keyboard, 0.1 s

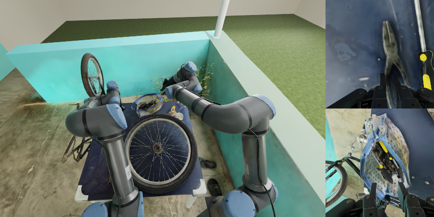R -12 743 837, -58 80 17, 21 35 -91, 31. L -387 948 808, -9 100 1, -98 -9 18, 11. Camera 969, -1 74 67, 100 2 0

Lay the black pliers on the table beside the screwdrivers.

R> a17 f10 w17 k2 e3 j3 L> z10
